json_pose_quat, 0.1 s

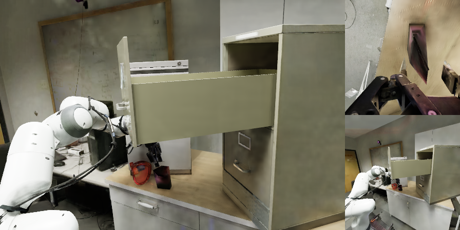R 730 143 145, 13 -27 -95, 95 32 4, 54. Camera -173 -556 680, 81 54 -23, 54 -84 -5
{"arm": {"position": [0.730, 0.143, 0.145], "rotation": [0.133, 0.578, 0.802, -0.070], "gripper": 0.054}}

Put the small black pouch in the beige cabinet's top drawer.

{"arm": {"position": [0.729, 0.142, 0.143], "rotation": [0.132, 0.577, 0.803, -0.071]}}
